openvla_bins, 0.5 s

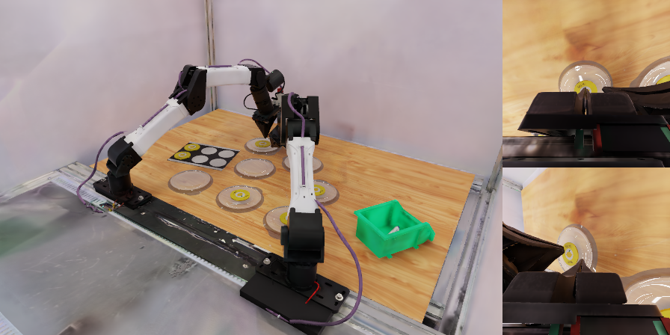R 87 -88 1379, -11 15 98, 73 69 -3, 0. L 58 -129 1408, 32 67 67, 64 37 -67, 0. Camera 621, 0 -87 -49

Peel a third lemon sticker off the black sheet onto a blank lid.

121 122 122 129 128 126 1 120 123 123 128 128 129 44
